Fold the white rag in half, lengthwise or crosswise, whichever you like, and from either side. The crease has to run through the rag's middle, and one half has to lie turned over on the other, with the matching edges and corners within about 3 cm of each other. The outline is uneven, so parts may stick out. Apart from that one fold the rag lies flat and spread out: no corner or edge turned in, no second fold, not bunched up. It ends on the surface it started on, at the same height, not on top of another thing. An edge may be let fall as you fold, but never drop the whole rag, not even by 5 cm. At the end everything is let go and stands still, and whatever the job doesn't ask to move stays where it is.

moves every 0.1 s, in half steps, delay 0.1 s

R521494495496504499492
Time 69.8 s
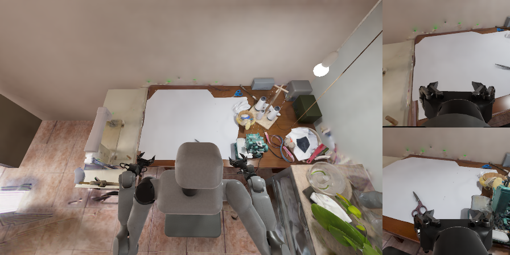C562 R575810355475557578596502529090e589743206 L414808359525557578596498471090e409769213

R545490490493506497493
R578480484489510496481
R604476478485514495485
R618470479484516491476e526444504
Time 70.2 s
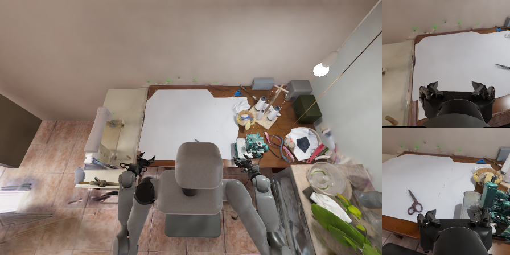C562 R585808352479562575597504524076e590740205 L414808359525557578596498471090e409769213

R616470479484514491483e538430512
R613476472480512492476
R612476470480514494483
R612472468482516494488e525430513
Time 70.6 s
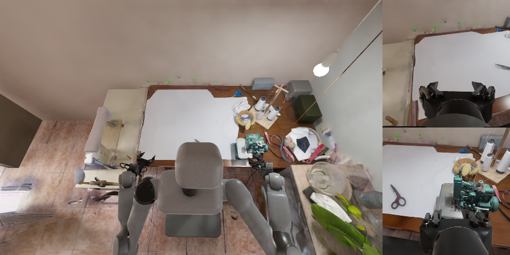C562 R607802347489572568599503513048e594730207 L414808359525557578596498471090e409769213

R609472465482516494495e524414515
R608480453479514490500
R606478451480516492500
R605476449480518494500e514402525
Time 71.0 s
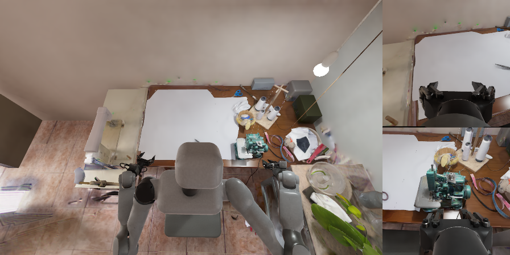C562 R628797339499581559600500501040e598716209 L414808359525557578596498471090e409769213

R605478447478516495500e514386536
R604484435476516493500
R597482432476518493500
R593480429478518493500e498396546
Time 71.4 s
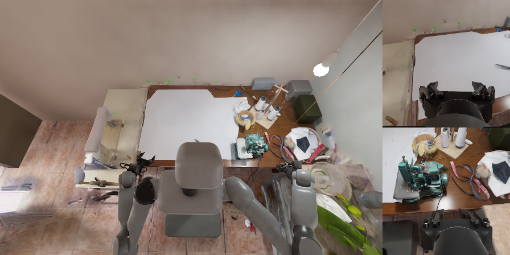C562 R648793328508588547599496489040e600699215 L414808359525557578596498471090e409769213

R593482423476518493500e496398552
R591482415474518494500
R587482414474518494500
R581480414476520493500e493422557
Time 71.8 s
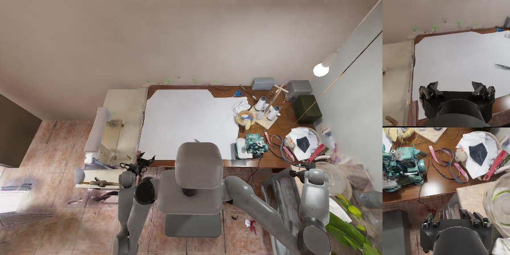C562 R666789313516594530597490478040e599682224 L414808359525557578596498471090e409769213

R575482407476520493500e490422564
R571482399473520492500
R566482396474520494500
R556484411478518495500e497452560
